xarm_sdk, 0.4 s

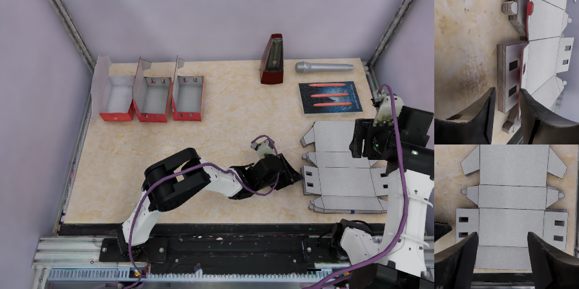R 238 -356 230, 71 0 -71, 0 -100 0, 57. L 225 -203 39, 48 -71 -51, 1 -58 81, 27. Camera -165 19 969, 49 3 -87, 0 -100 -4
right.set_servo_cartesian([238.4, -355.8, 230.0, -179.9, -44.9, 0.0])
right.set_gripper_position(538)
left.set_servo_cartesian([224.6, -202.8, 38.8, 122.2, -15.7, 23.9])
left.set_gripper_position(255)

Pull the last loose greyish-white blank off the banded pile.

right.set_servo_cartesian([238.5, -355.9, 230.1, -179.9, -44.9, 0.0])
right.set_gripper_position(541)
left.set_servo_cartesian([225.4, -223.0, 46.4, 121.0, -15.8, 24.2])
